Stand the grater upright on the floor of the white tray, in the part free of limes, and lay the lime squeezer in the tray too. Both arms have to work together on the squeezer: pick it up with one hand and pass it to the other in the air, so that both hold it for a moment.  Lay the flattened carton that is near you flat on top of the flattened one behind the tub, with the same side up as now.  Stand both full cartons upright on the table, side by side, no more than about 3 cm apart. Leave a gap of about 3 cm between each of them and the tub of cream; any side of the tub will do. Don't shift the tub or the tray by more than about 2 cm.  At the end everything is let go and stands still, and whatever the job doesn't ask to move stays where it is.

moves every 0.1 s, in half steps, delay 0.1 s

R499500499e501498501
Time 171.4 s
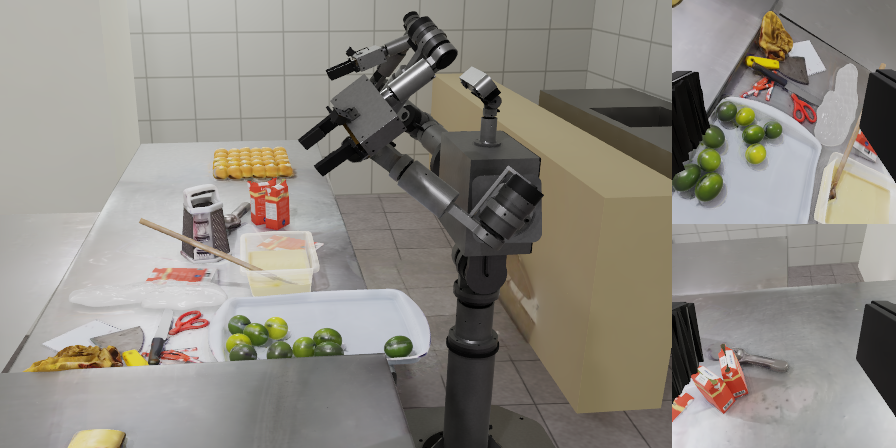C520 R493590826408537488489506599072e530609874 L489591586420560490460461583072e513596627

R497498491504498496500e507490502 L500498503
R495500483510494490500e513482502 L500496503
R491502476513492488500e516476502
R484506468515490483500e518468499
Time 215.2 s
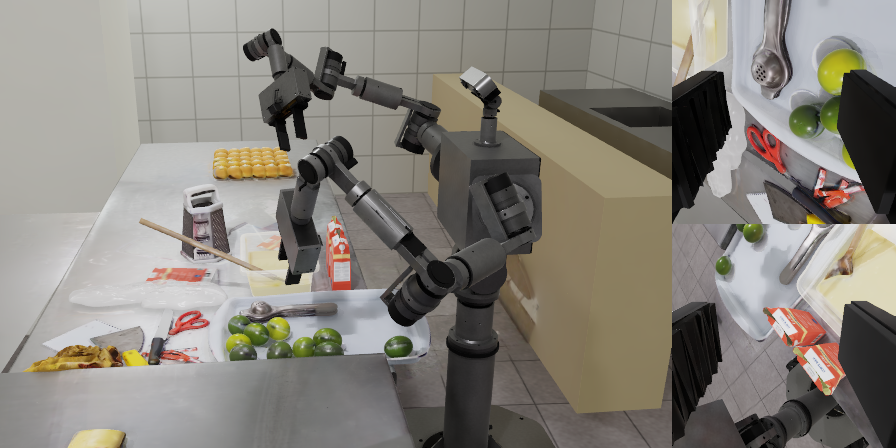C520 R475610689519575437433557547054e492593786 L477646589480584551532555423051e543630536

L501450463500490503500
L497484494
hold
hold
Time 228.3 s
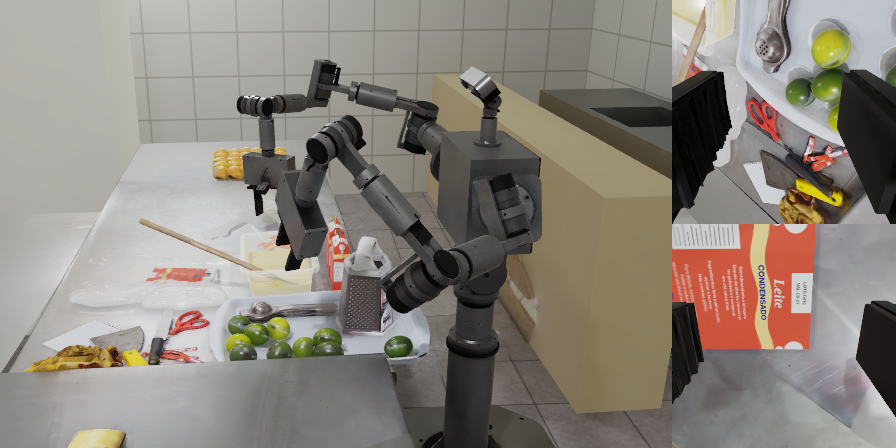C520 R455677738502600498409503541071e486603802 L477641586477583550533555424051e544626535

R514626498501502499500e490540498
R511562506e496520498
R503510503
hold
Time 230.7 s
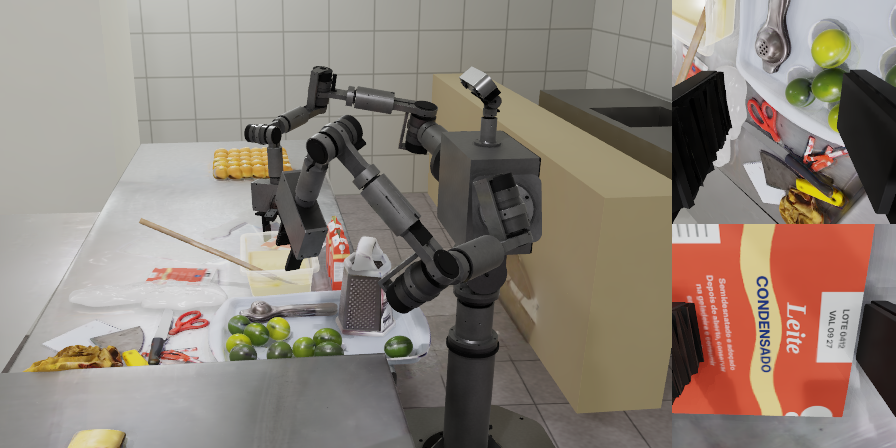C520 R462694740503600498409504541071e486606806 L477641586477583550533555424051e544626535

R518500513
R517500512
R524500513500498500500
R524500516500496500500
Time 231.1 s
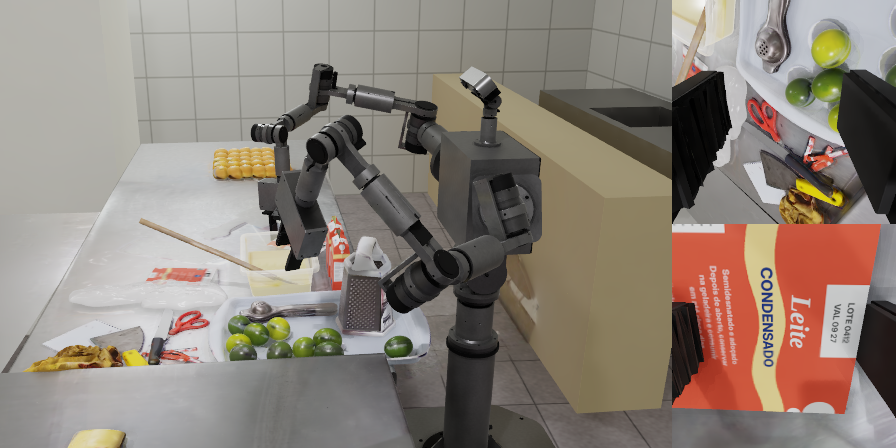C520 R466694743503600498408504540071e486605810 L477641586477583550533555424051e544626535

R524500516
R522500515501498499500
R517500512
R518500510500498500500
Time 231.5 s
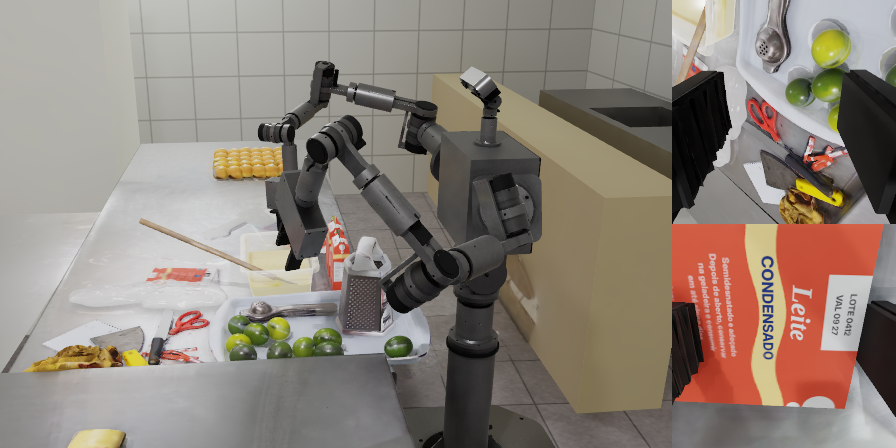C520 R470694745504600498408504538071e487604814 L477641586477583550533555424051e544626535

R524500513500496500500
R524500516
R522500515500498500500
R522498515
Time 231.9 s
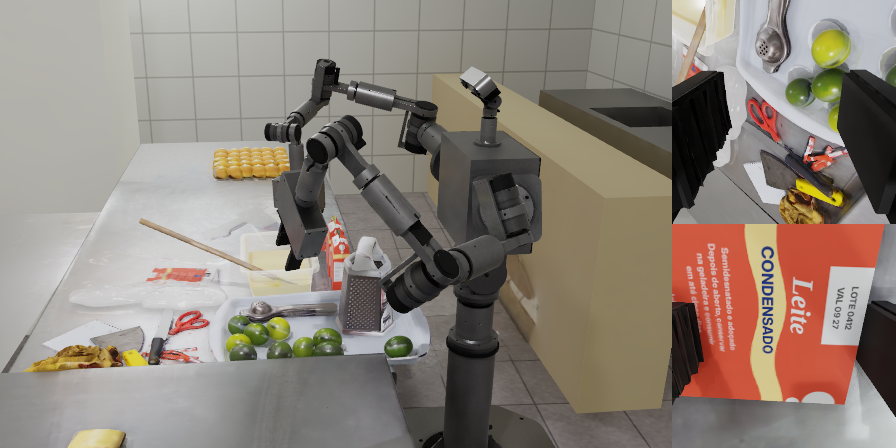C520 R476694749504600498407504536071e488603817 L477641586477583550533555424051e544626535

R518498510500498500500
R518500510501496501500
R521500513
R522500515
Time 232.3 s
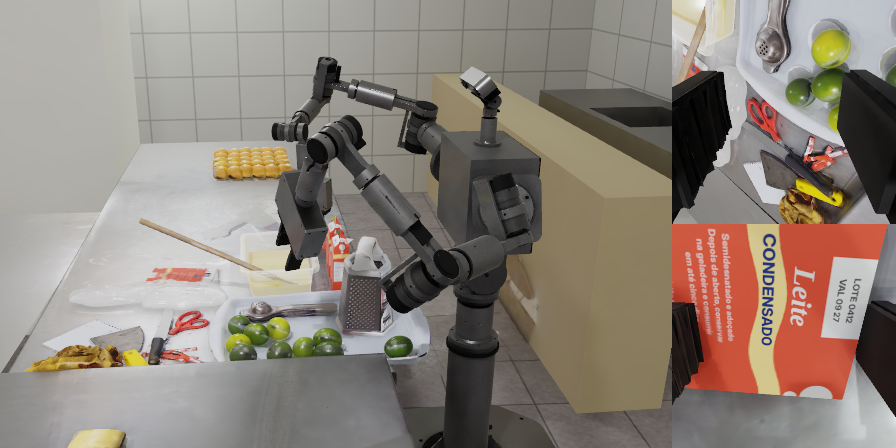C520 R481694751504600499406504534071e489601819 L477641586477583550533555424051e544626535

R522500515500498500500
R524500516500496500500
R519500512
R518500510
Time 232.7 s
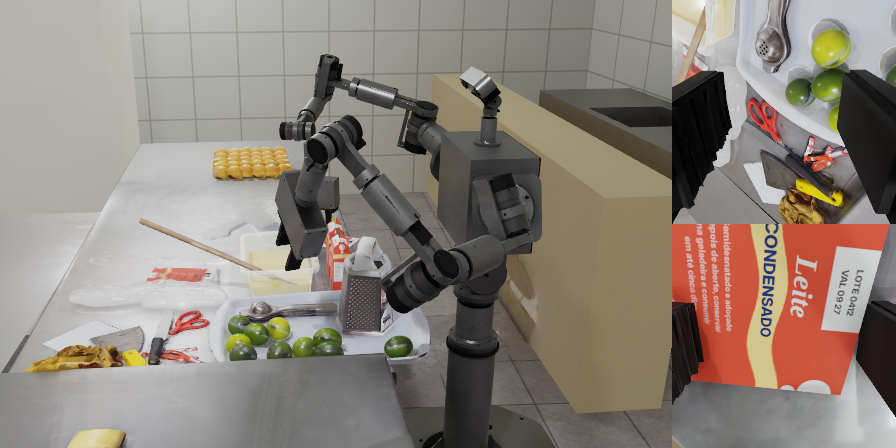C520 R486694754504600499406504533071e490600823 L477641586477583550533555424051e544626535

R521500513500498500500
R524500516500496500500
R524500513
R522500515500498500500
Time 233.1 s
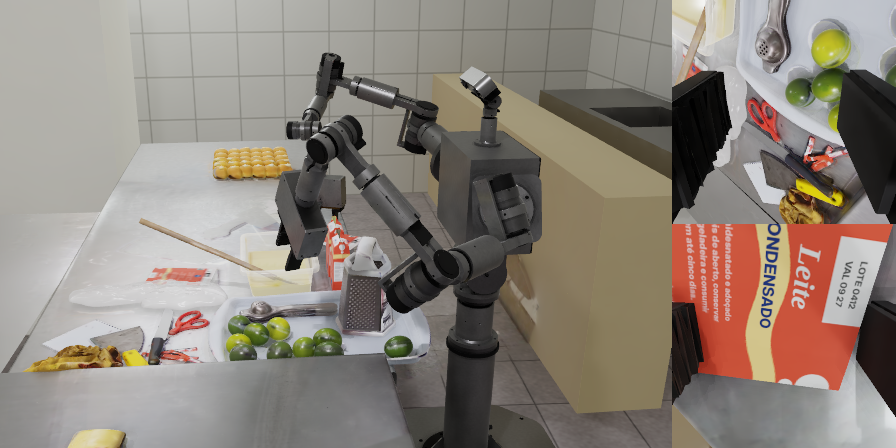C520 R491694757504600499405504531071e491599826 L477641586477583550533555424051e544626535

R518500513
R515462507500498500500
R517426506499496501500
R525418506497496503500
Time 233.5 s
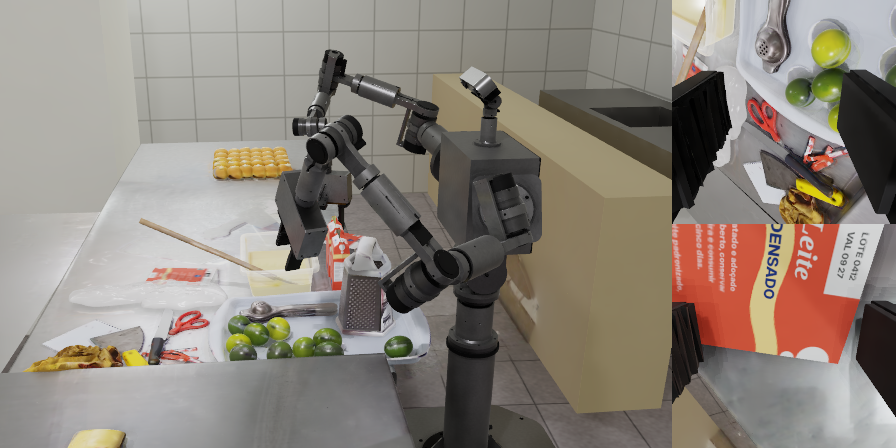C520 R494687759504600500405504530071e494596829 L477641586477583550533555424051e544626535

R534422509497496503500
R537420509496496504500
R537420509496496504500
R537422509496494504500
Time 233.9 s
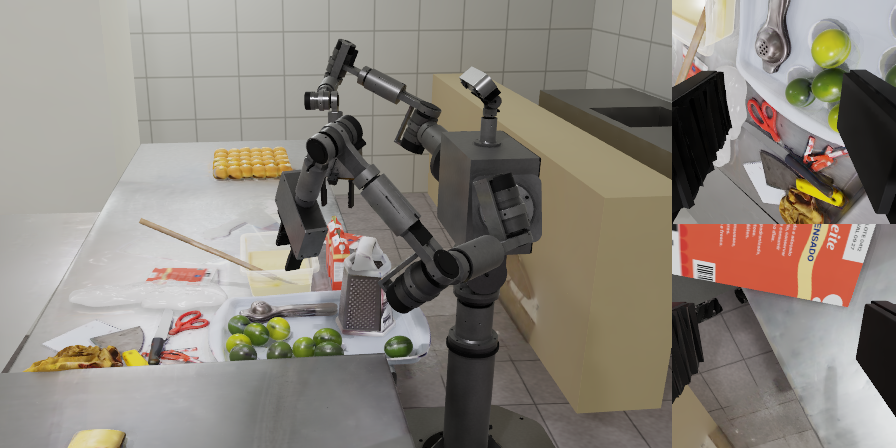C520 R503670762502600498404502526071e500588834 L477641586477583550533555424051e544626535

R537422509496494504500e535460519
R537420509497496503500e536460515
R538420511498496504500
R520456503
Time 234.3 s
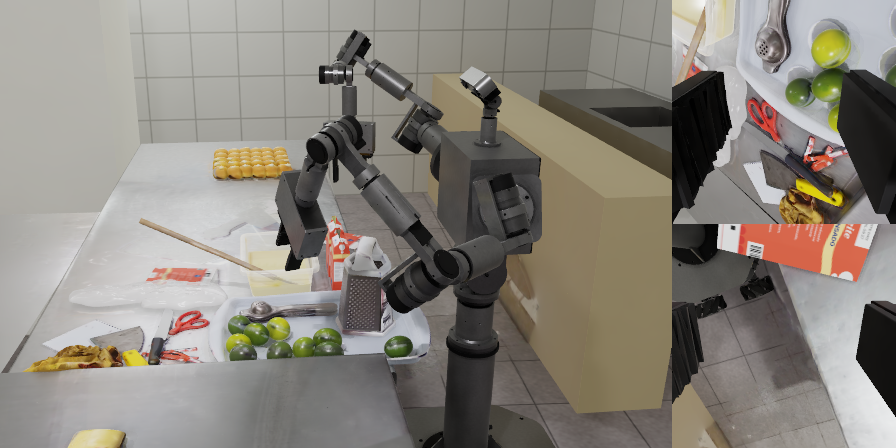C520 R511653765500600496403501523071e505582837 L477641586477583550533555424051e544626535

R503492497
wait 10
R499500501e501502504
R497504508497504497500e505504514
R495510515496506493500e512510530
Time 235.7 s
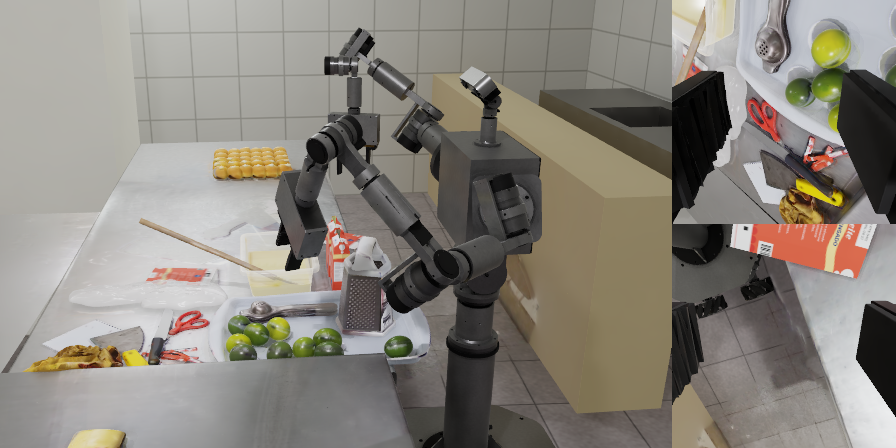C520 R511651765500600495403501524071e508581840 L477641586477583550533555424051e544626535

R492514524495510491500e517514542
R491518531490514490500e527520554
R491520537488516487500e535526566
R492524541485518484500e542532570
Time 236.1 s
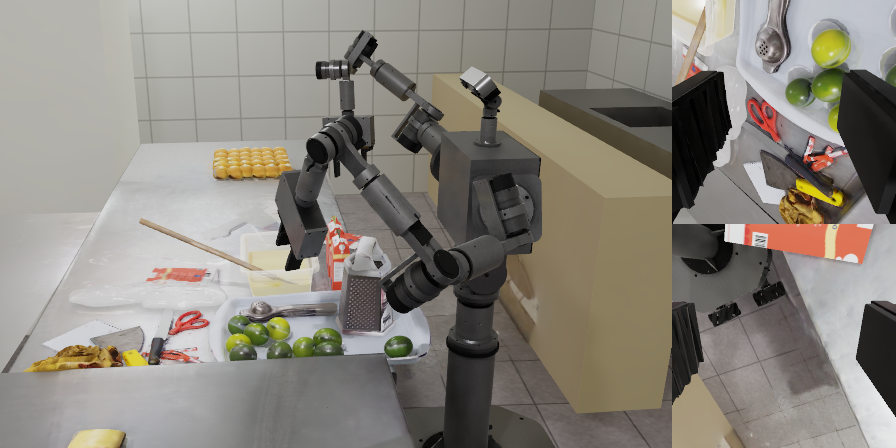C520 R509656772509599486407513533071e515586852 L477641586477583550533555424051e544626535

R496530542482520481500e553538576
R500534544479524481500e563544578
R503538544475526482500e576552580
R507540540471528481500e587560577
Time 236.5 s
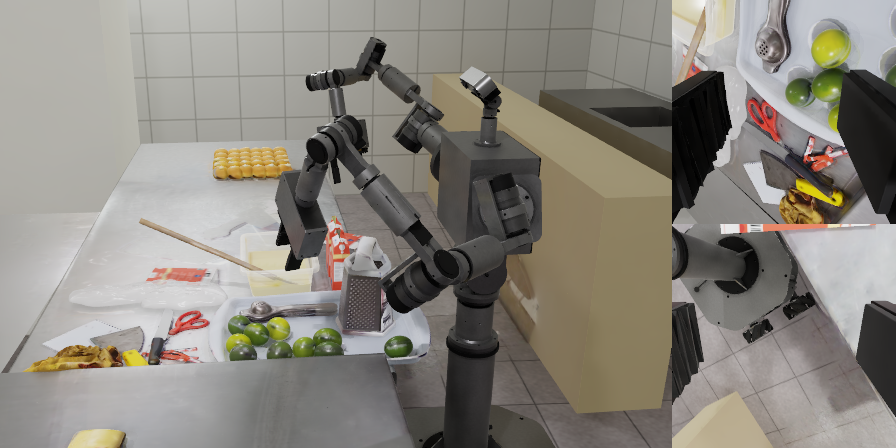C520 R510664781518592466417533545071e530596868 L477641586477583550533555424051e544626535

R512542536467532479500e597566571
R517546533465534481500e607568561
R519546523464534482500e612576551
R524546513461536482500e618580537
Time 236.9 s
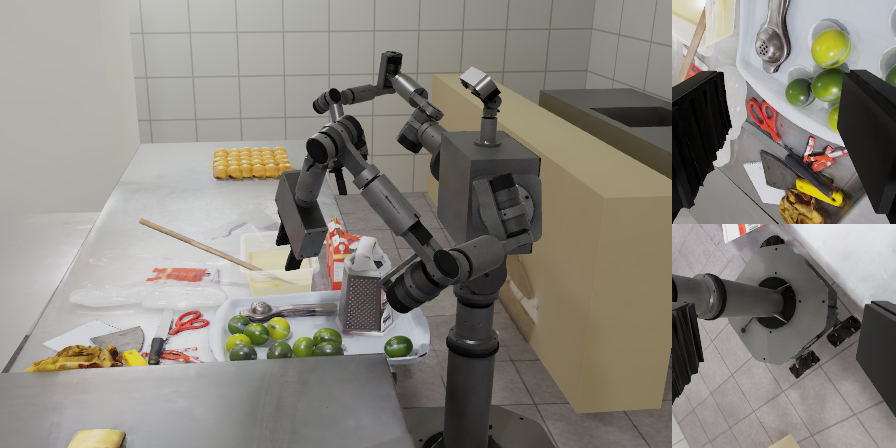C520 R514674787518576438436557552071e553612880 L477641586477583550533555424051e544626535

R525546506458540485500e628582525
R527544499457542486500e633582509
R529540489459542486500e628580492
R529538481459542486500e625578478
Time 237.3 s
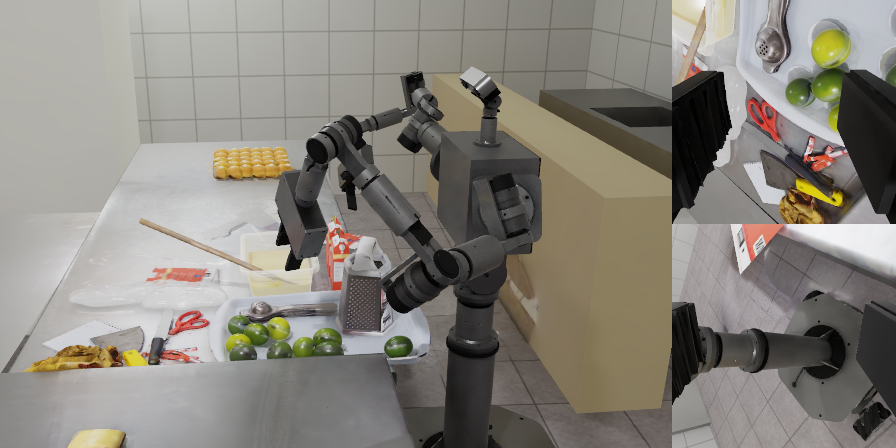C520 R518682786503555417455576548071e576626881 L477641586477583550533555424051e544626535

R526534472459542489500e620574464
R525532465461542488500e614570452
R521526458464540488500e605564442
R520520454468538489500e598556435
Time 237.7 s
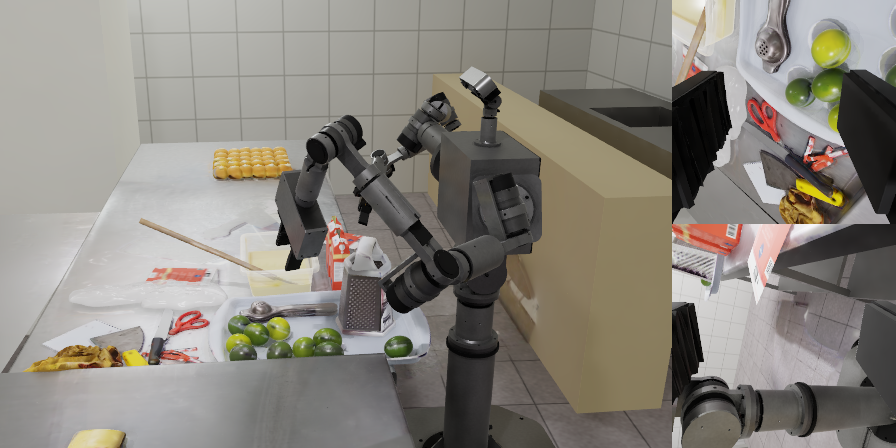C520 R524689777476527407478592533071e603642870 L477641586477583550533555424051e544626535

R516514449468536489500e590550429
R513510447469534488500e580544424
R510506447473532489500e570534426
R507500446475528491500e560528427
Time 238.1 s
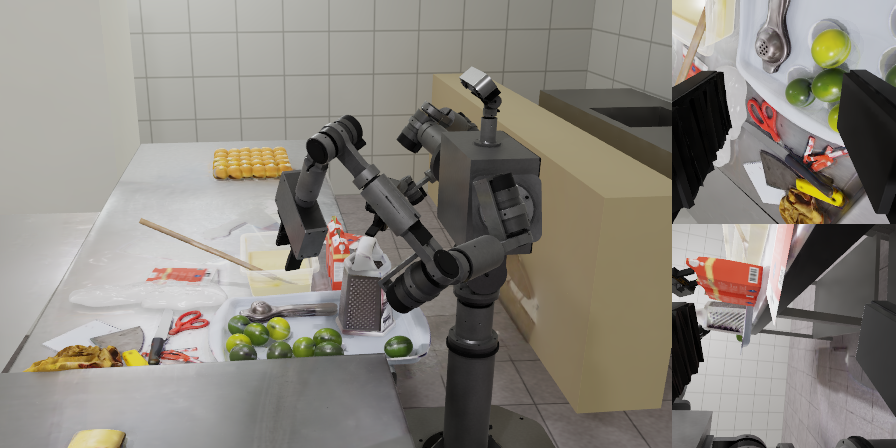C520 R526692767456512411490598518071e618650857 L477641586477583550533555424051e544626535

R506496448478524491500e550524431
R503494456482522492500e541516439
R501492460485518493500e534512446
R501492466486512494500e524510455
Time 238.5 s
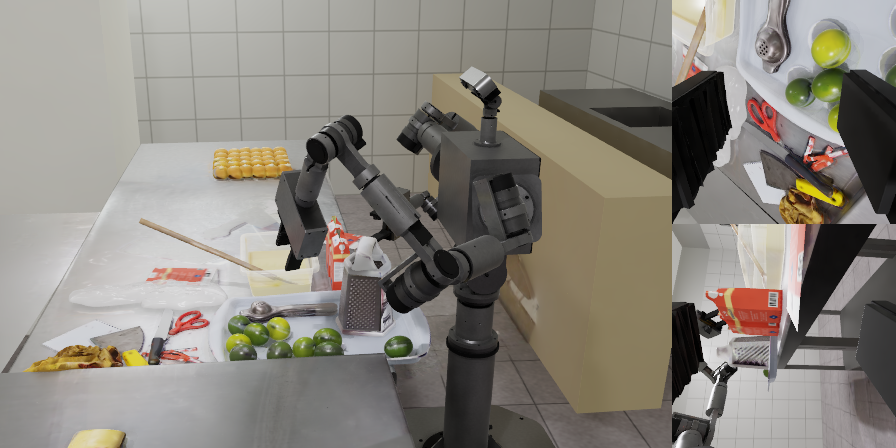C520 R527690757442503418498600504071e627655845 L477641586477583550533555424051e544626535

R499492476492508497500e516508468
R499496487496506498500e509502483
R500500497e503500494
R501500499
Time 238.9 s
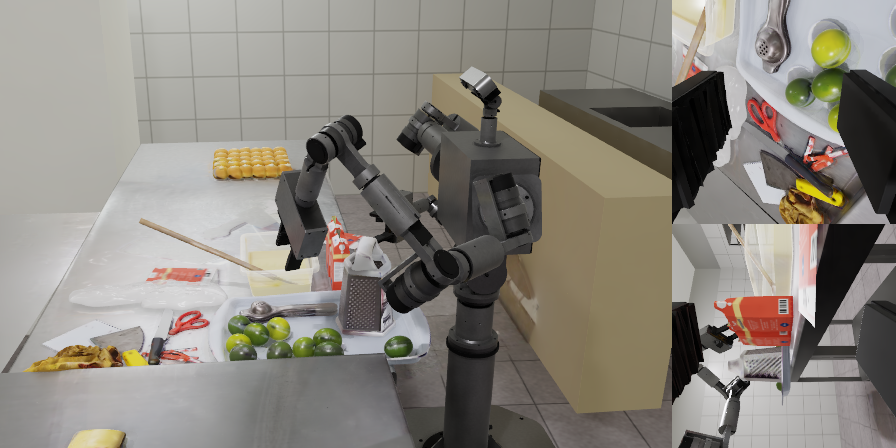C520 R527689754439500421500600500071e630656840 L477641586477583550533555424051e544626535

hold
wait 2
R492504491500500500495
R482508484500500500495
R481506482500500500493
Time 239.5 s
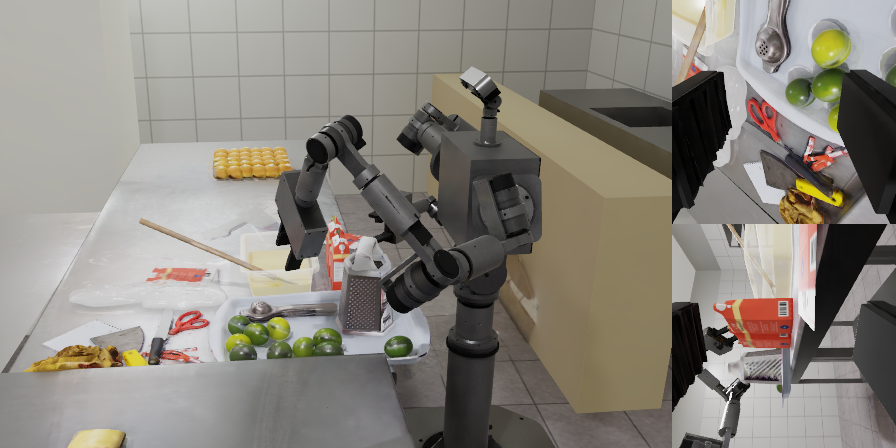C520 R525690753438500421500600500067e629658838 L477641586477583550533555424051e544626535

R481506482500498500493e496532473
R488506487499498501493e502524470
R485508490500502500493
R482508484500502500493
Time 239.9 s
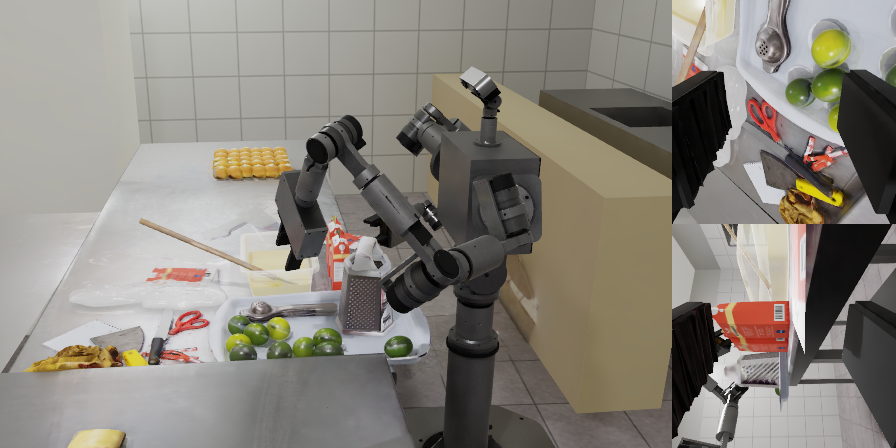C520 R521692750438500421500600500056e628664835 L477641586477583550533555424051e544626535

R481506482499500501493
R481508482500500500493
R488504487500500500493
R492502491500498500493
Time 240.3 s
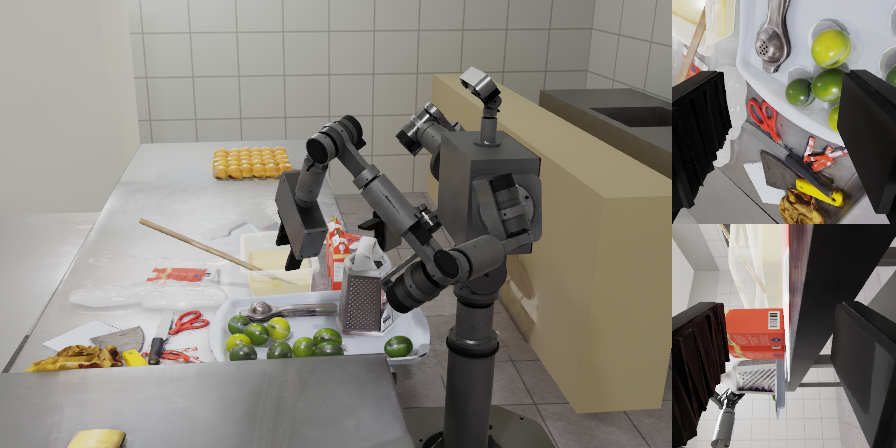C520 R518693746438500421500600500045e625669834 L477641586477583550533555424051e544626535

R492504491500500500493
R496502496499500501493e502508487
R499500499500500500493
R500500500500500500493
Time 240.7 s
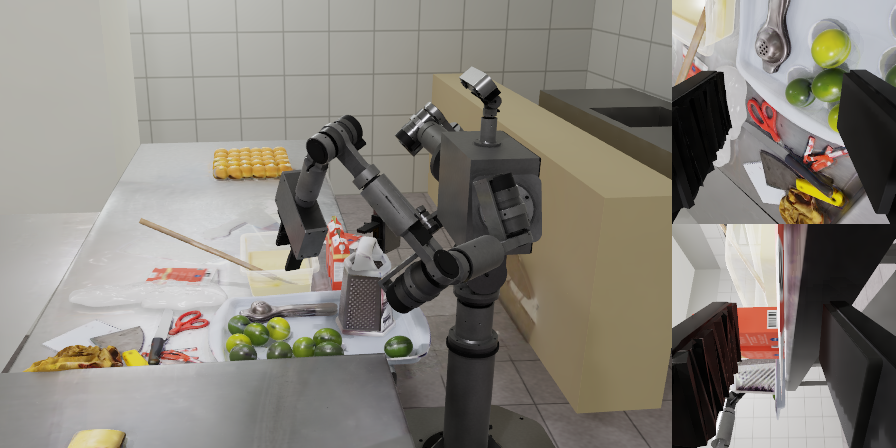C520 R517694745439500421500600500034e624671834 L477641586477583550533555424051e544626535

R500500500500500500493
R500500500500500500493
R500500500500500500493
R500500500500500500493
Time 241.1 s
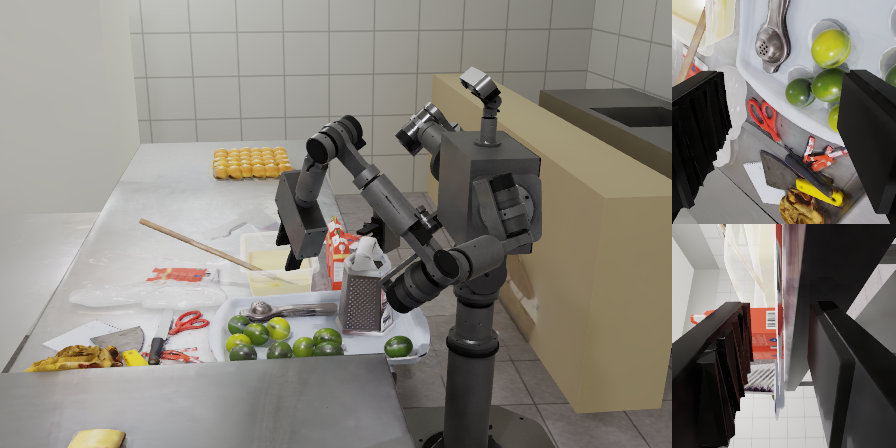C520 R517694745439500421500600500023e624671833 L477641586477583550533555424051e544626535

R501498499500500500493
R500500500500500500493
R500500500500500500493
R500500500500500500494
